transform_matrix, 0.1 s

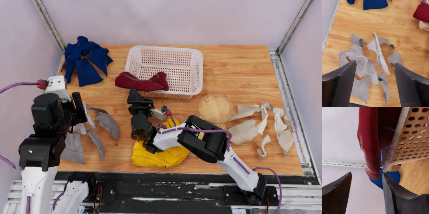R 369 144 140, 100 -5 4, 3 -9 -100, 48. L 216 327 281, 87 16 -46, 18 -98 -1, 60. Camera -170 13 951, 51 3 -86, 2 -100 -2
right matrix: -0.052 0.032 0.998 0.369 -0.994 -0.094 -0.049 0.144 0.092 -0.995 0.036 0.140; gripper: 0.048
left matrix: 0.454 0.178 0.873 0.216 0.077 -0.984 0.160 0.327 0.888 -0.005 -0.460 0.281; gripper: 0.060

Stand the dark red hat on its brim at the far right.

right matrix: -0.038 0.030 0.999 0.372 -0.994 -0.105 -0.035 0.142 0.104 -0.994 0.033 0.138
left matrix: 0.453 0.178 0.874 0.216 0.078 -0.984 0.160 0.327 0.888 -0.005 -0.460 0.281
